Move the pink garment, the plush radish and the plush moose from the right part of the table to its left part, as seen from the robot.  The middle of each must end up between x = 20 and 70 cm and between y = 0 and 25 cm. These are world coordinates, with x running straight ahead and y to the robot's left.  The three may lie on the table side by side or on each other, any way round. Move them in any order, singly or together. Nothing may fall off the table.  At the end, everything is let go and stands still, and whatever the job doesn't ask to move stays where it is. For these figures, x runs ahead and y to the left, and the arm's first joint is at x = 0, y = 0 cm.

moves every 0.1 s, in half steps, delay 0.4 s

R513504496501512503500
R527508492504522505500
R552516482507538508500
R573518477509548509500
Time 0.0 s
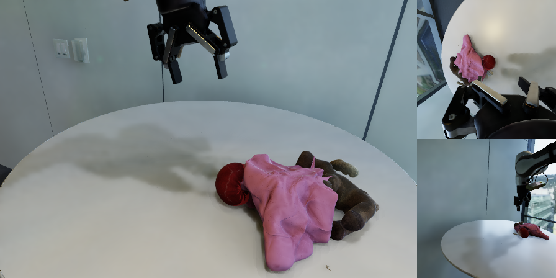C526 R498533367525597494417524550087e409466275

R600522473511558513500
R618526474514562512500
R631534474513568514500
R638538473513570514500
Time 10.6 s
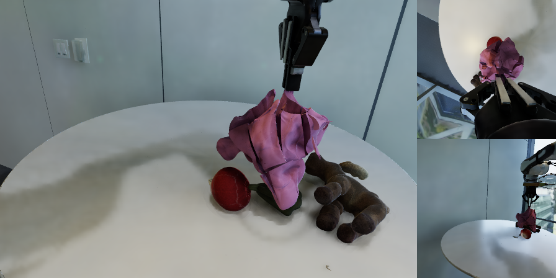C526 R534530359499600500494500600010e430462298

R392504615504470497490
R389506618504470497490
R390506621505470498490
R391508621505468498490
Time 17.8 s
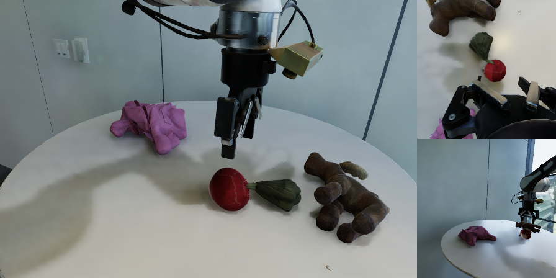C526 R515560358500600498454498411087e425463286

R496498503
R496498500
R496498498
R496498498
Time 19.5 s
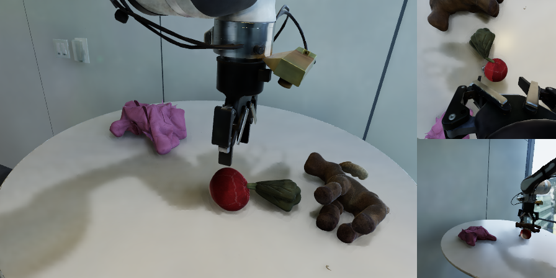C526 R513564359500600501457501410087e425463284

R508548502
R508540502
R508530502
R508524502
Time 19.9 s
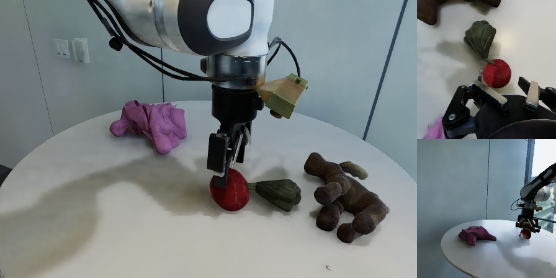C526 R512574359500600501457501410087e427463286

R508518502
R508512502
R506510501
R506508501
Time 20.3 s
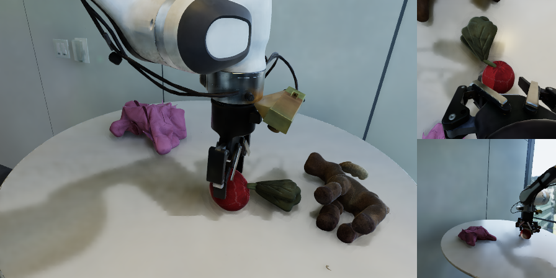C526 R512580359501600500457501410087e428463289

R506508501
R506508501
R506506501
R505504503
R505502503
R504498505
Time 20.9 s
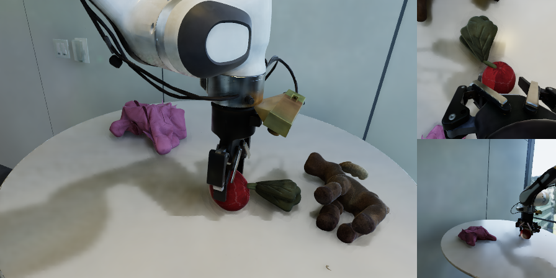C526 R512581359501600500457500410087e429463290

R504496505
R504496502
hold
hold
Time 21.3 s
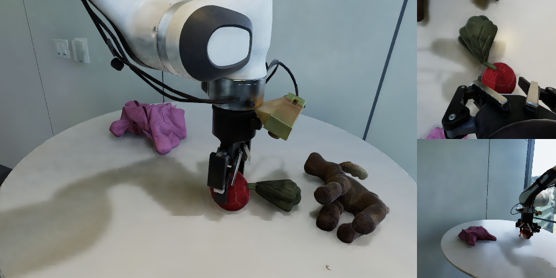C526 R513582358500600499457500410087e430463291

hold
hold
hold
hold
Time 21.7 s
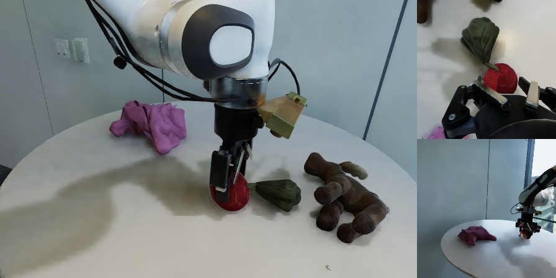C526 R514582359500600500457500410087e430463291

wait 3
R496500498500500500460
R496500498500500500460
R496500498500500500460
R496500498500500500460
R496500498500500500460
R496500498500500500460
R496500498500500500460
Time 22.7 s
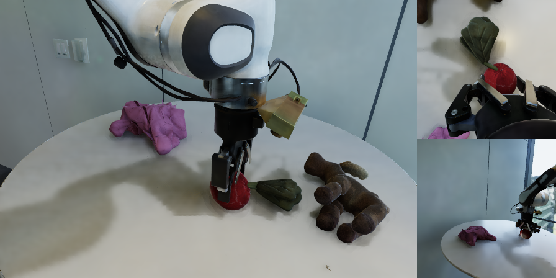C526 R514582359500600500457500410069e430463291

R496500498500500500460
hold
hold
hold
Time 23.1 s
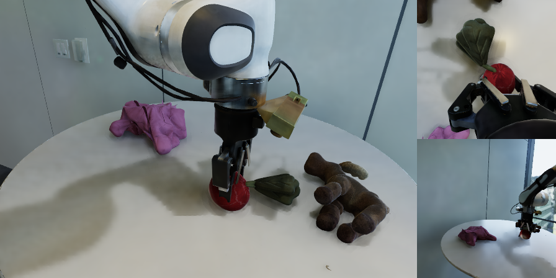C526 R514582359500600500457500410061e430463291

hold
R496486498
R498470499
R496442500
R495418504
R489396512
R481384519
R475400521
R473420522
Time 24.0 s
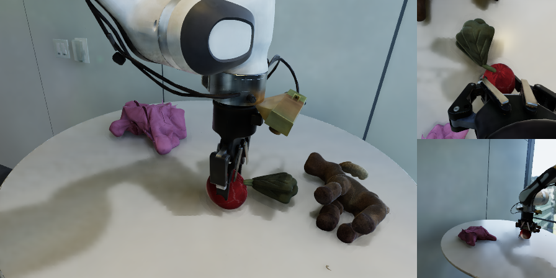C526 R512579359499600500457499410061e429463289

R484452514
R495474509
R503486506
R509492505
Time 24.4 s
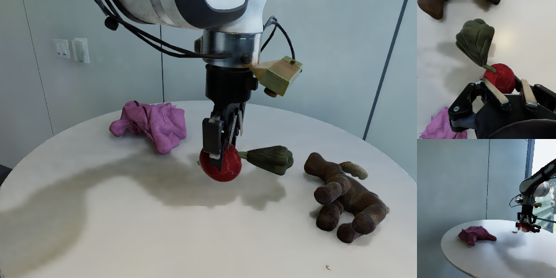C526 R508565361499600501459500409061e424463283

R509492505
R509492505
R508492506
R508494506
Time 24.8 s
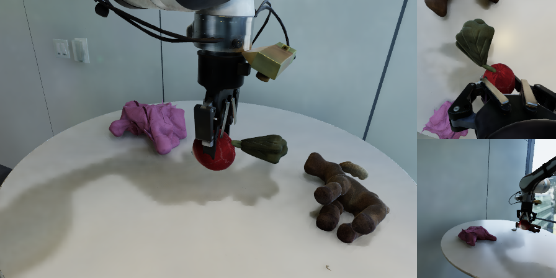C526 R506561362499600501459500409061e422464281

R504496505
R503500504
hold
R502504501
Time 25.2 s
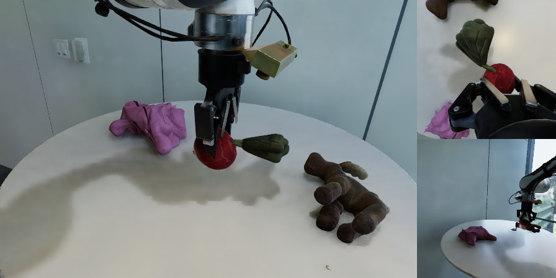C526 R506561362500600501457501410061e422464281

R503504499
hold
hold
hold
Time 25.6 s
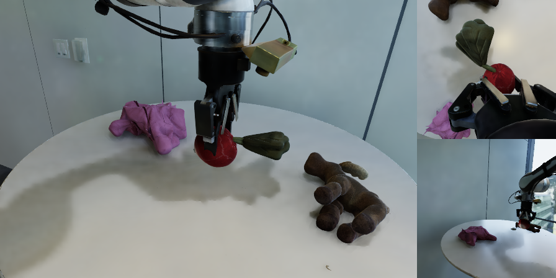C526 R506560362501600500457501410061e422464281

R486498509502502501490
R470498518502506501490
R441496535502508501490
R415494546502512501490
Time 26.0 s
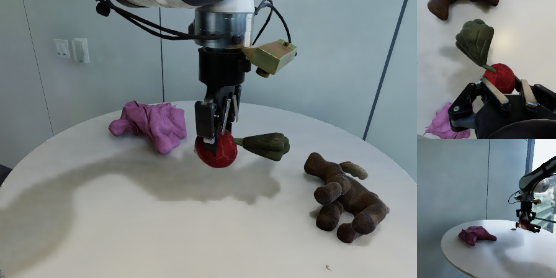C526 R507561363500600500457500410061e423464282

R383494560502514501490
R361492567504514502490
R346492571505516503490
R341490570505518503490
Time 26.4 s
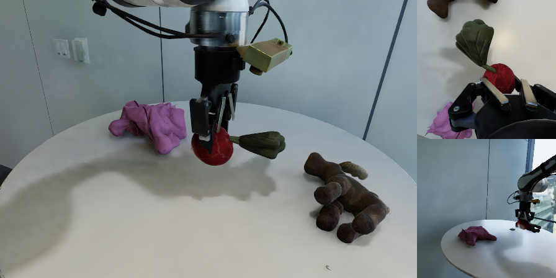C526 R505560364501600499455499411061e423464282

R340492568505518503490
R343492567505520503490
R346492566505520503490
R349494565505520503490
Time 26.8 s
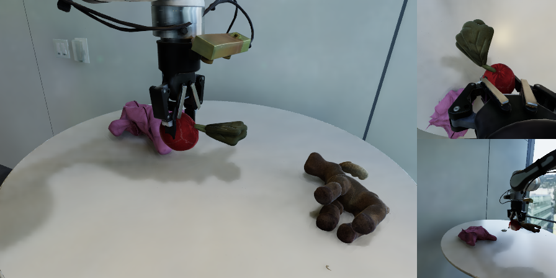C526 R486559377501600497448498414061e420464282

R353504565505520503490
R357514570504520502490
R381544564504518502490
R404572563504516502490
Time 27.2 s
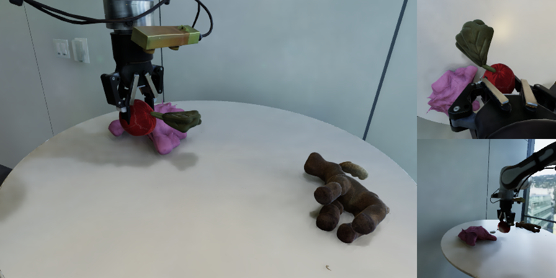C526 R463558390501600498441499419061e418464282

R441590548504516505490
R465598533504514505490
R484590518504512505490
R492578511505508503490
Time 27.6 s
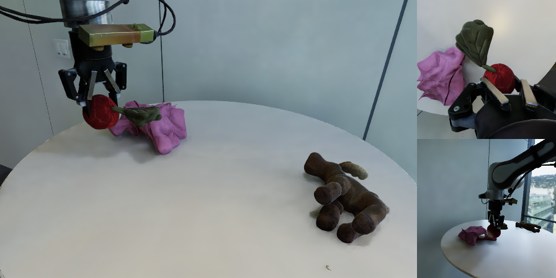C526 R443559397502600498435500424061e417463284

R495560506505506503490
R495548504505504503490
R496536503506502501490
R496528503508502502490
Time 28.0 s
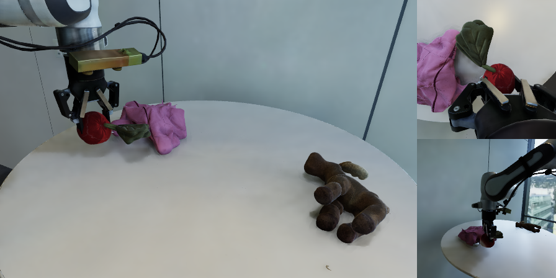C526 R436572403501600497431499428061e419462294

R497518501506502501490
R497512501506502501490
R497508501506502501490
R497508501506502501490
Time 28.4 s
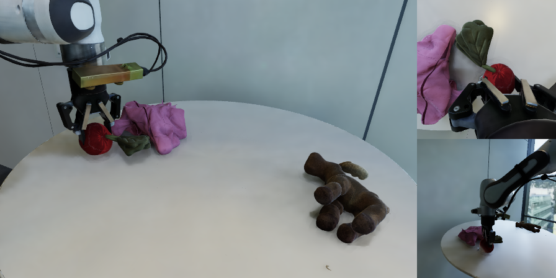C526 R435579403500600497430498428061e420462298

R497508501506502501490
R497508501506502501490
R497506501506502501490
R498504499
hold
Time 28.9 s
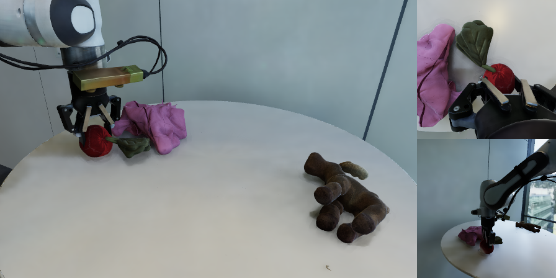C526 R435580403500600497430498428060e420462298

R502496496
R503496495
R503496495
R502496496
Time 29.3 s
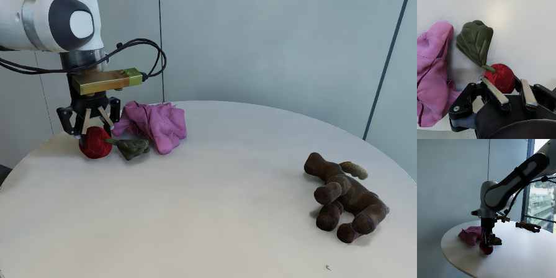C526 R435581404500600499430499429060e420462298

R503496499
hold
hold
hold
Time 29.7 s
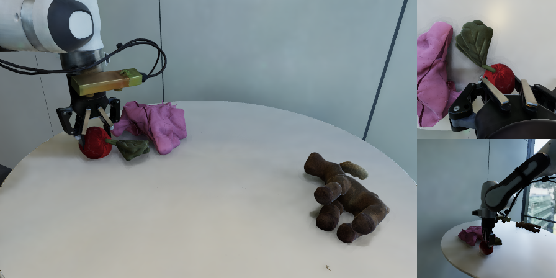C526 R435581404500600500429500429060e420462298

hold
R500500500500500500527
R500498500500500500527
R500496500500500500527
R500492500500500500520
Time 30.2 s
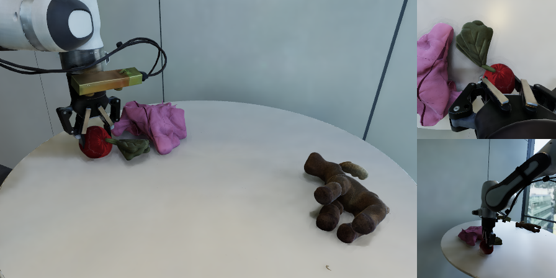C526 R435581404500600500429500429060e420462297

R500478500500500500510
R500466500
R501440498
R500416496
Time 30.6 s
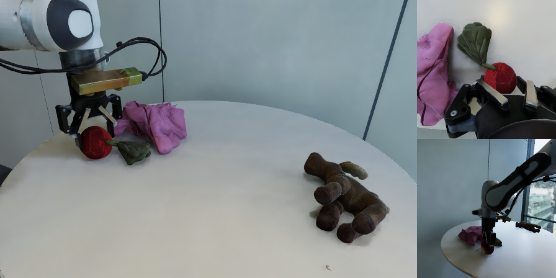C526 R435581404500600501429500429082e420462297

R516388490
R531368484
R571376472496504503500
R609392460496508503500
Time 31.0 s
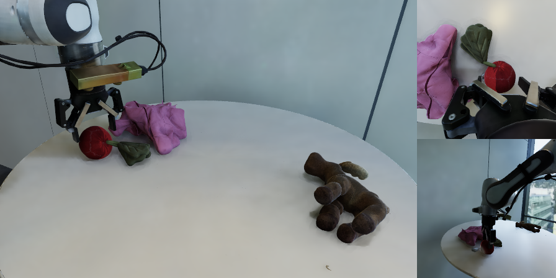C526 R435576404501600502429502429087e419462294

R641432450495512502500
R660464444493514501500
R666488442493516501500
R666498442493518501500
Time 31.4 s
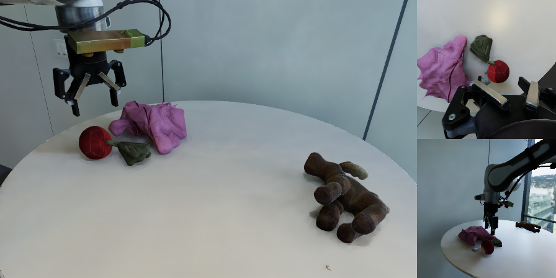C526 R440559403501600503428502431087e417463287

R665500444493520501500
R666498449491522500500
R669500453490524502500
R673502455490526502500
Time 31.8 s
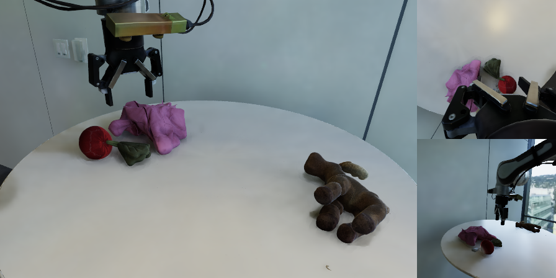C526 R463552395500600504421502438087e417463283

R675506454490526502500
R676506452490526502500
R678506453490526502500
R679506456490526502500
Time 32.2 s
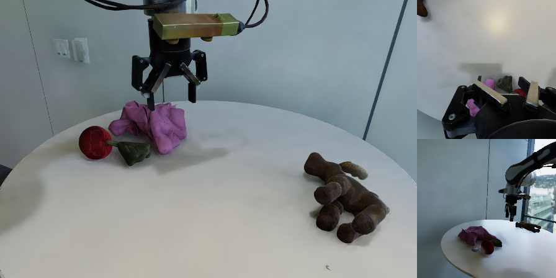C526 R487551386501600504413503450087e419463285

R681508457490528502500
R681508457489528503500
R680510459491526504500
R678510458490526506500
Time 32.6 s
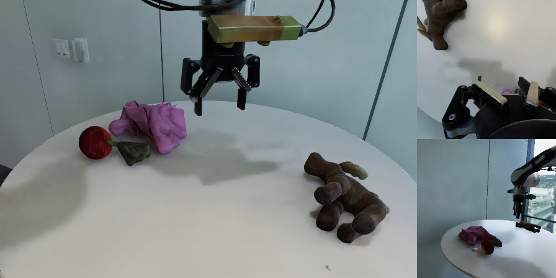C526 R511551377501600504407502464087e425462292

R674514460490524506500
R672516461490522506500
R652530469493520505500
R635544476493518505500
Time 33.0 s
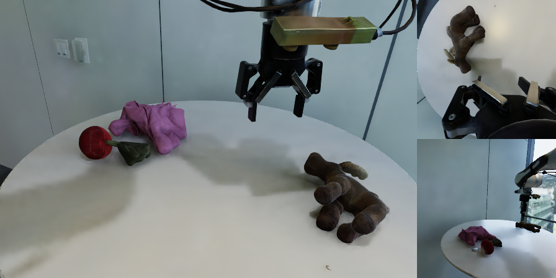C526 R536550369502600504402503480087e435463302

R594554488492516507500
R561560496490514506500
R534544504493508505500
R519526507494504503500
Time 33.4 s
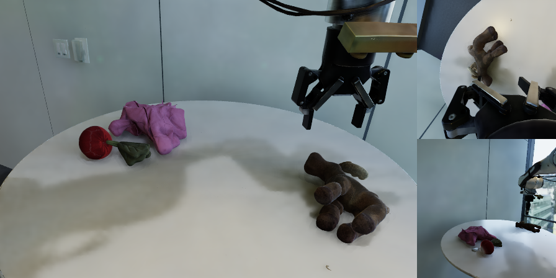C526 R556551362502600504400503492087e446467311

R514510507495504502500
R512502506
R511504506
R509506505
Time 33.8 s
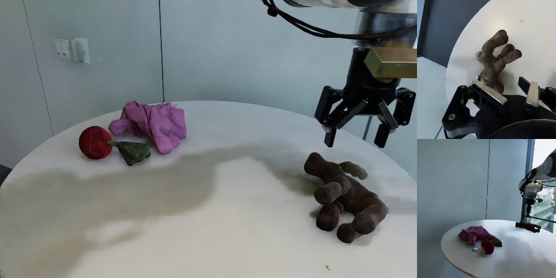C526 R567559360501600502400501499087e455471318

R505508503
R504508502
R502504501
hold
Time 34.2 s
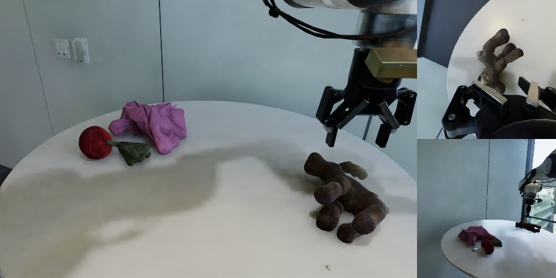C526 R568559360501600502400501500087e455472319

hold
R497496501
R496498498
R496498498
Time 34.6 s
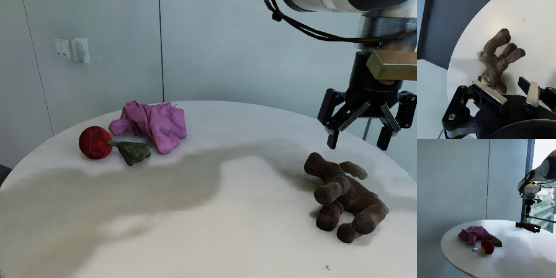C526 R569560361500600500400500501087e457473320

R496500498
R496500498
R496500498
R496500498
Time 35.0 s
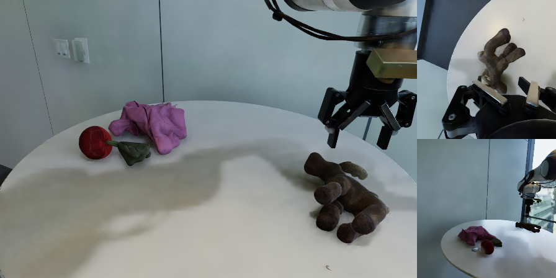C526 R569560361500600500400500501087e457474321

R494514499
R491530500
R488556501500502500500
R489578503
R497588505
R501588507502504496500
R504578509503504495500
R507566508505502496500
R509552509505500496500
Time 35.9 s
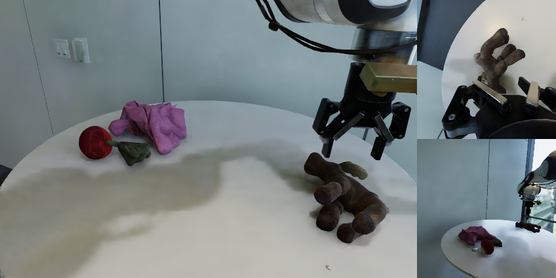C526 R567565360498600499400498502087e457474321

R509542509505500496500
R510532507503500495500
R510526507503500495500
R510520507505498496500
